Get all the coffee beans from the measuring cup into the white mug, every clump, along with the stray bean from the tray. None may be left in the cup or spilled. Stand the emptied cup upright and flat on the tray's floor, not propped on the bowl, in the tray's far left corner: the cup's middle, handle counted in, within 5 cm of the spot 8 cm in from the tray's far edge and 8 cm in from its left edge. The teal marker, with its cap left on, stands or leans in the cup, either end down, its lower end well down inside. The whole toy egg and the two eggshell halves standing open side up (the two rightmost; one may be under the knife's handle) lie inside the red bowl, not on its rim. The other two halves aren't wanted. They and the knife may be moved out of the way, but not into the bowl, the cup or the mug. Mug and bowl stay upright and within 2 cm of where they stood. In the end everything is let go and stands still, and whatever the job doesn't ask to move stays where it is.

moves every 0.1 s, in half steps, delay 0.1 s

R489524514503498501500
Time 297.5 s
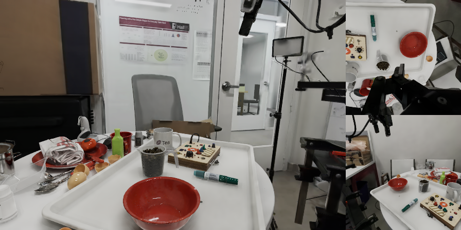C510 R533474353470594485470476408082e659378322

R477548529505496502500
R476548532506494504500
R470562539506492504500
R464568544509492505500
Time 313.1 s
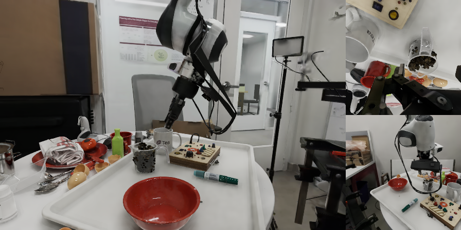C510 R493539402458591500502501400081e571398350

R509556500499498507472
R504566507500498504481
R492566511500498504491
R480562510
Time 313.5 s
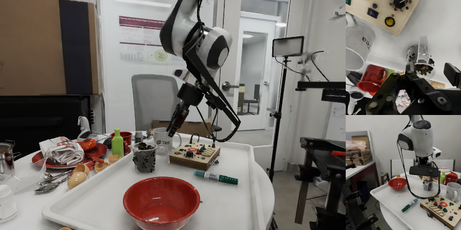C510 R496545401455589499503500400051e570400352

R480552510
R478548511
R478542511
R480540510500502504500
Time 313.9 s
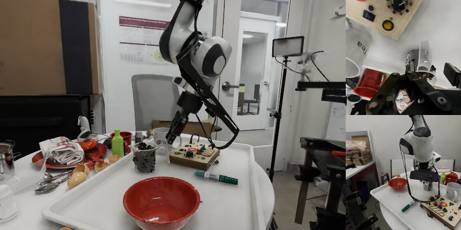C510 R495550401454589498504500400051e567404354

R480540510
R483540511
R483538511
R485536510
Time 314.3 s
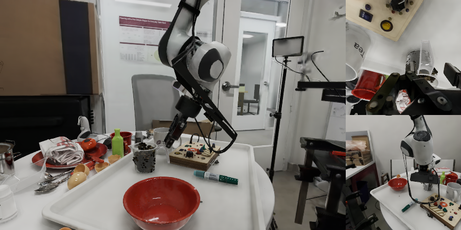C510 R494553401453588498504500400051e566406355

R486532507
R488526508
R488522508
R490520507
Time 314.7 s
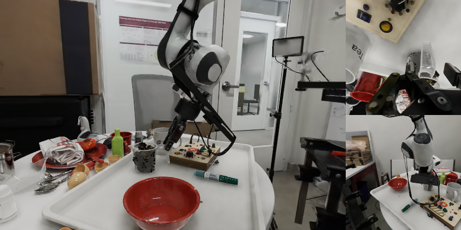C510 R493555401453588498504500400051e565408355

R490518507
R492518506
R495518507
R496514506
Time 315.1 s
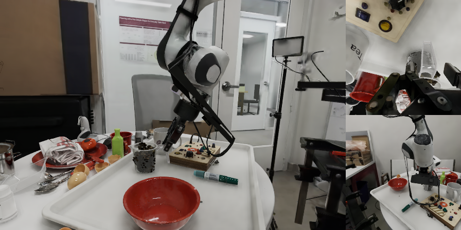C510 R492556401452588498504500400051e564409356

R498508505
hold
hold
R502496499
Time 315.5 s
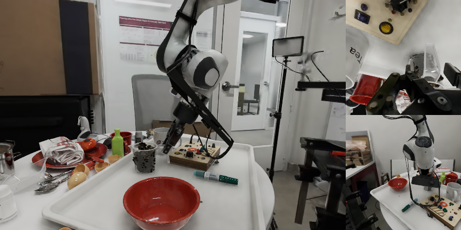C510 R491558402452588498504500400051e564411358

R503496501
R504496500
R502496499
R502496499
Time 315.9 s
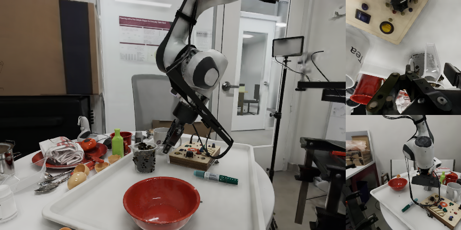C510 R491558402452588498503500400051e564411358

R501496497
R501496497
R501496497
R501496497500500500460
R501496497500500500460
R501496497500500500460
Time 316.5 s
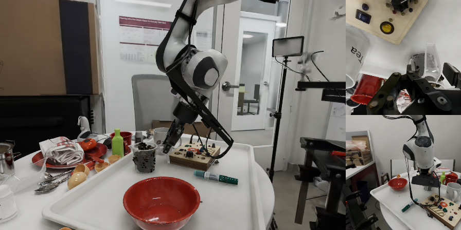C510 R492558402452588499503500400043e564411358

R502496499500500500462
R504498498500500500471
R504498498500500500473
R504498498500500500473
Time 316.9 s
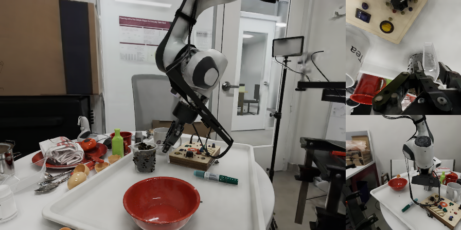C510 R491558402452588499503501400027e564411357

R504498498500500500473
R504498498
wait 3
R501462502
R501428502502500499490
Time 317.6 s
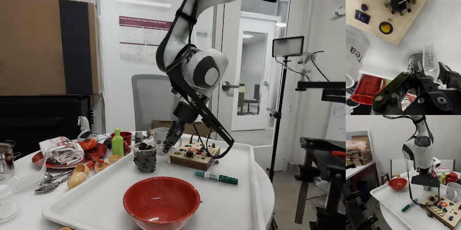C510 R492558402452588499503501400027e564409357

R501384502503498496490
R502352499
R510340511506498490490
R521340525513498485490
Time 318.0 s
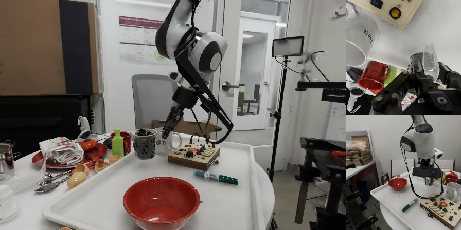C510 R491543404453588501505503400027e569401353

R533376544516498479490
R538414555519498475490
R540446558520498472490
R538474568521496470490
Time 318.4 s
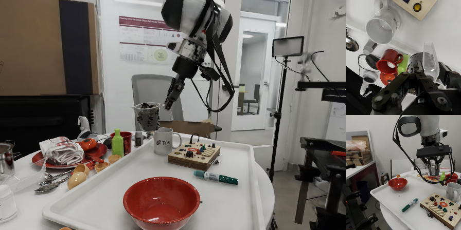C510 R494522412461592509509514401027e578390346

R535486576521496470490
R528494575520496472490
R525498583523496471490
R523500591525496470490
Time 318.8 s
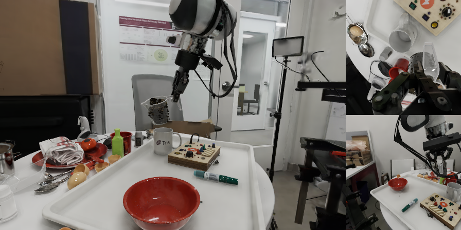C510 R500518422472594519514523404027e578389342

R516500590525496470490
R512498597527496469490
R510496602529496468490
R507498597528496471490
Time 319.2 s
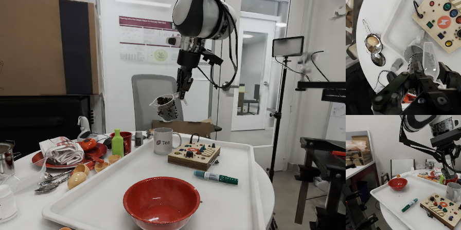C510 R506516433483594529521532408027e574392340

R508504598532496466490
R510510598537496462490
R507520586541496460490
R501530575541498462490
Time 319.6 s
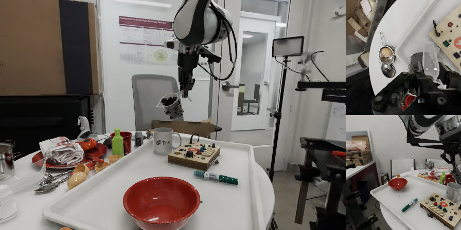C510 R510515445495591541529541413027e568398337

R495540558544500463490
R492546551544500463490
R486540540545500465490
R481534534544500467490
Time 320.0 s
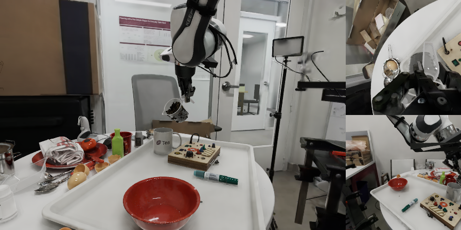C510 R512520450507584553536548420027e559408330

R477522527542500468490
R477512520540500469490
R475506517540500472490
R476502514540500472490
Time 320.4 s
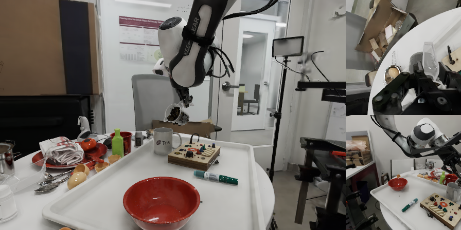C510 R511524451517573566543554428027e551423320

R478500513536502473490
R478500513534502474490
R477498511533500477490
R478498511533500477490
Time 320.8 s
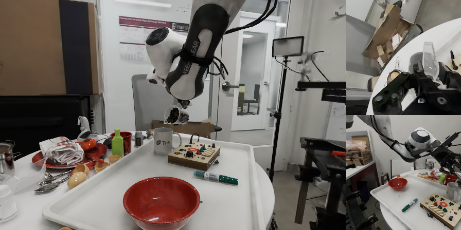C510 R510525449525562574549558435027e549435312

R480496510531500478490
R479496508530500479490
R482496509527500482490
R482496509526502485490
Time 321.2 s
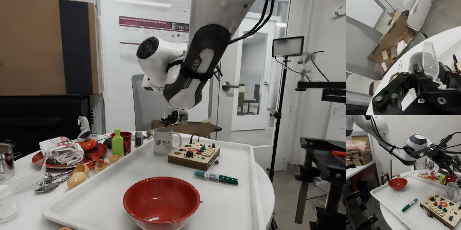C510 R508525448529553580554560441027e548444307

R485496510524502486490
R485494510522500487490e497540504
R484494508522500487490e498534505
R486496507521500488490
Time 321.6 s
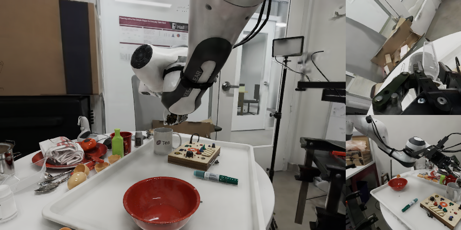C510 R507525447532545584558561446027e548449305

R487498504521502488490
R486500503521502488490
R486502503521500488490
R486500503521500488490e497530508
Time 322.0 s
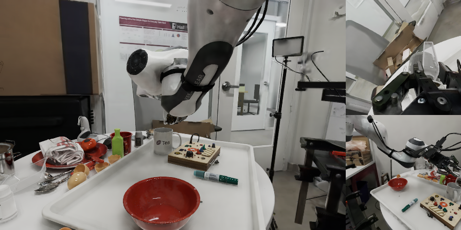C510 R506524447534540585559561448027e548450305

R487498504522500487490e496526511
R487500504521500488490
R486504503519500488490
R486508503517500489490
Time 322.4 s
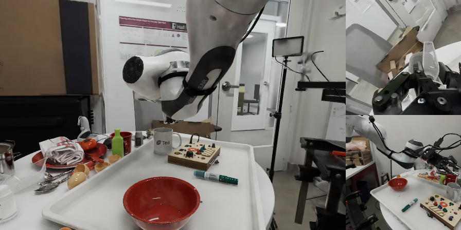C510 R505523446535534587562561451027e549452304

R486508503519500488490e495524516
R487508500519500488490e495522518
R485508501520500490490
R486508503518500491490
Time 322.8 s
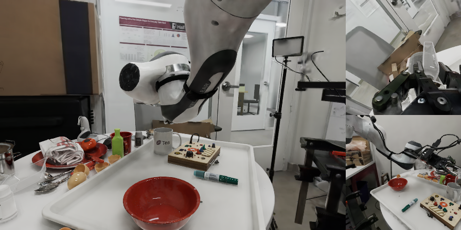C510 R504523445536528589565560454027e549453304

R485506505518500491490
R485506505520500490490e493518526
R485508505519500488490e494516528
R484510503520500490490
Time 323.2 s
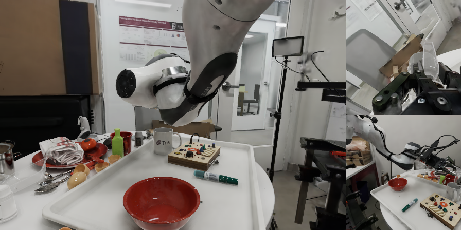C510 R504523444537523590567560457027e549454304

R484508503518500491490
R484506503518500491490
R484506503518500491490e492514529
R484508503518498491490e493514530
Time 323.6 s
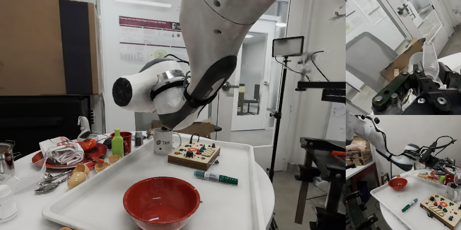C510 R503523443538519590569559458027e548455305

R484510503518498491490
R483510502518500491490
R479508497522500489490
R475510494525498488490e493534535
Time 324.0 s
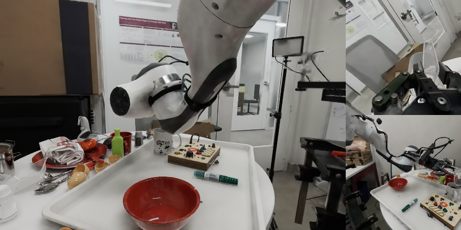C510 R502523442539512591572558461027e548456307

R473512495528496484490e493538539
R473516495528496484490
R476514501523496489490
R476512501524496490490
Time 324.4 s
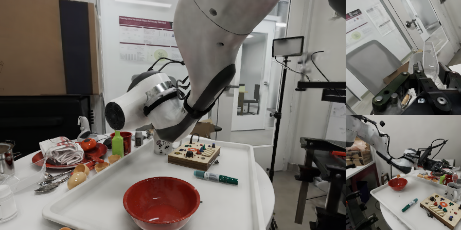C510 R501523440540503592576555465027e548458308

R475510499528496489490e495540545
R477512498524496490490e493530546
R479514503519496493490
R483512506513496498490
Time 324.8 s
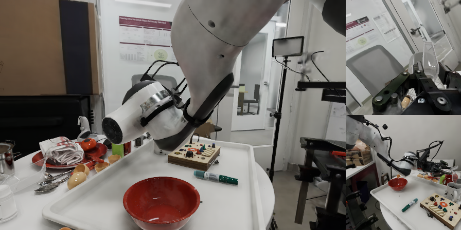C510 R499523438540493591579553469027e547461311

R486506507512496501490
R487506506512496501490
R488508504512496501490
R489510505509496500490
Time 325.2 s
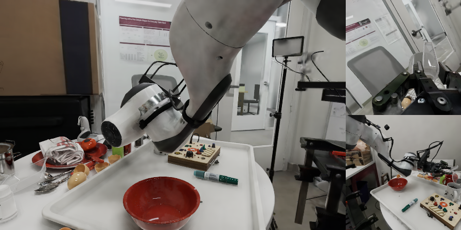C510 R499523438540490591580553471027e547462313

R491508504506496499490
R495506503
hold
hold
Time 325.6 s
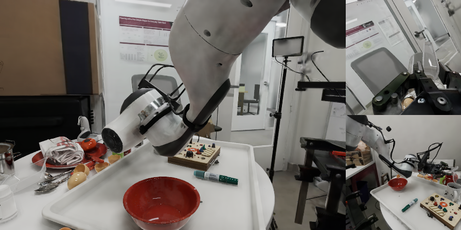C510 R497524439538488592580554474027e547463315

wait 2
R502496499
R502496499
R502496499
R502496499
R502496499
R502496499
R500486496488502508490
R496478493478502518490
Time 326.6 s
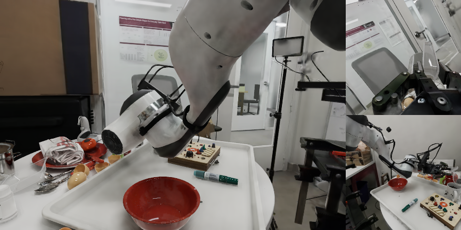C510 R497525439538487592580554474027e547464315

R495470485464502527490
R496468478453502532490
R502472468445502534490
R504480458443502533490
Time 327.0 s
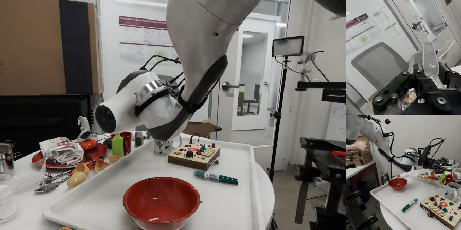C510 R494519438538501593575559469027e547453314

R506492448439500530490
R506502439437500526490e535340512
R504512431435498526490e542346522
R501516424434496524490
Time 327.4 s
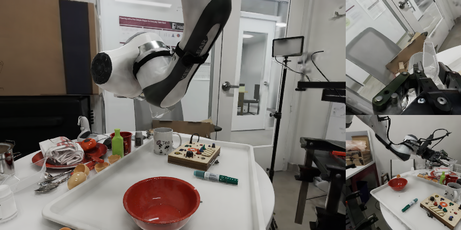C510 R492515434535527590566560456027e549433313

R494518420434494524490
R493518419433494522490
R491518418433492522490
R488516417435492521490
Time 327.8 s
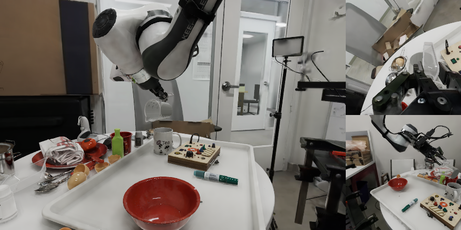C510 R490515425530551581562554443027e554418316

R486516418435490523490
R486514418437490522490
R484514417437490522490
R482514418438488524490
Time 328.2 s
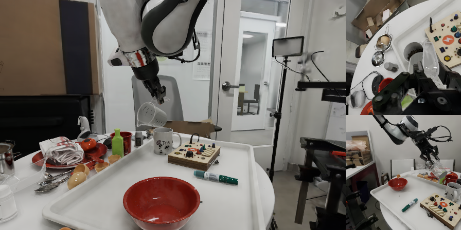C510 R487518413521576562560540431027e561405324

R479516417440486523490
R477518418443486524490
R476522416445484525490
R475526417445482525490
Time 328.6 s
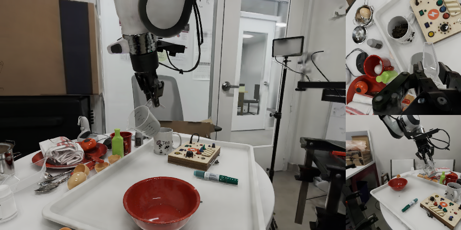C510 R484520403512590541561526425027e566399331

R472532416448480526490
R469536419449480527490
R467542423453478527490
R466546426455478527490
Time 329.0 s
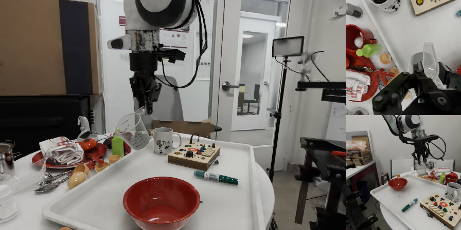C510 R478525388498599513566511426027e569396339

R474536448469482522490
R473542451470484521490
R468550449469482522490
R473548458474486520490
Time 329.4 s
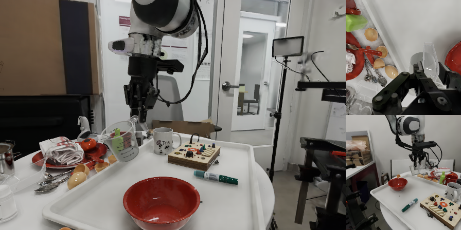C510 R474530378489599493573504432027e570397346

R468554458473486522490
R460558455471484523490
R463550465475486521490
R460560468477488520490
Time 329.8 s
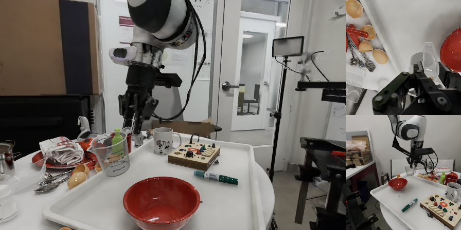C510 R472535368483596477579500439027e569401352

R459568471476490519490
R460570473478490518490
R463574485483494515490
R469572495488498512490
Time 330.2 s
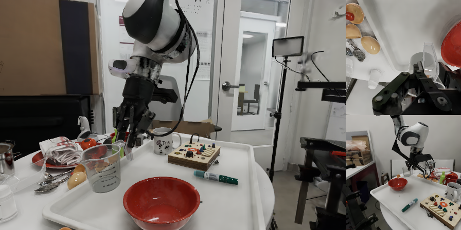C510 R469542362479591465584498445027e567407359

R472564503492502511490
R476556505494504510490
R479548508495504509490
R482536509497504508490
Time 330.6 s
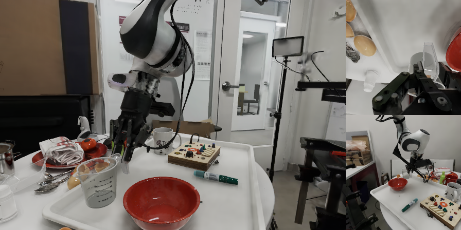C510 R467550360478589461585498447027e565413362

R483534511499504507490
R486532512499504507490
R486534512499504507490
R488536512498506505490
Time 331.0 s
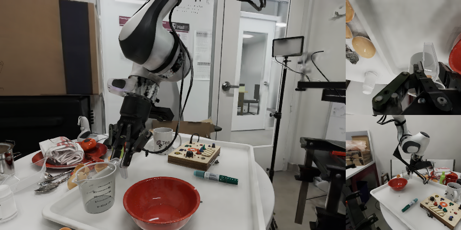C510 R467552360477589460585498447027e564415363

R488538512498506505490
R488532512500506504490
R488526512501506506490
R488522512501504506490e495520513
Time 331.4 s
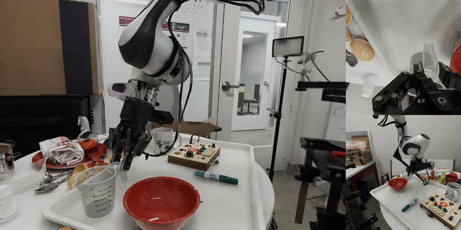C510 R466555360477589460585498447027e563417364

R490518512501504506490
R490518512500504504490
R494520514500504504490
R495518512
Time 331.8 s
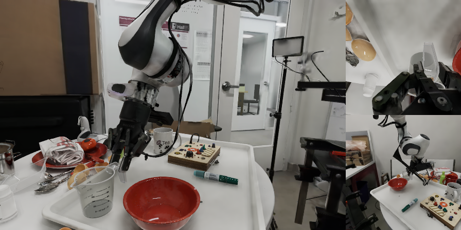C510 R466555360476589460584499446027e563418364

R495514507
R495506503
R495500498
R498498496
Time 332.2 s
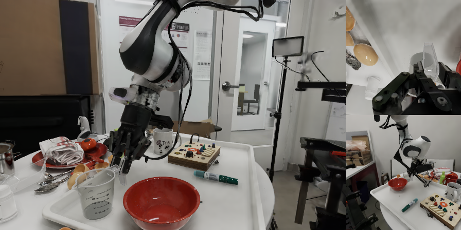C510 R465558362475588460584500446027e562420366

R501498497
hold
hold
hold
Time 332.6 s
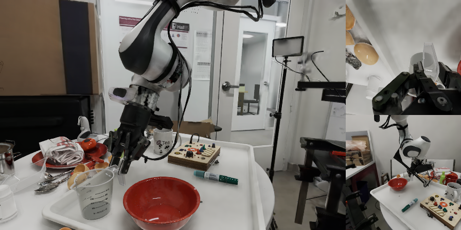C510 R465558361474588460584500445027e562420366

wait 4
R502498499502500499521
R502498499502500499521
R502498499502500499521
R503498501502500499514
